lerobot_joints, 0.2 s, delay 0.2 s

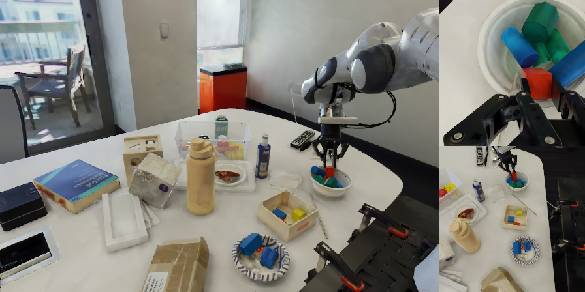R joints -34 77 -15 -52 16 94 3, 456 -399 74, -39 39 -83, 77 64 -6, 29. Camera 44 529 639, 66 -59 -47, -65 -76 2
{"j1.pos": -34.3, "j2.pos": 76.7, "j3.pos": -14.5, "j4.pos": -51.9, "j5.pos": 16.0, "j6.pos": 94.1, "j7.pos": 2.6, "grip.pos": 32}

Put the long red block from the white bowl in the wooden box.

{"j1.pos": -33.8, "j2.pos": 73.4, "j3.pos": -14.8, "j4.pos": -54.7, "j5.pos": 15.8, "j6.pos": 93.6, "j7.pos": 2.3, "grip.pos": 0}
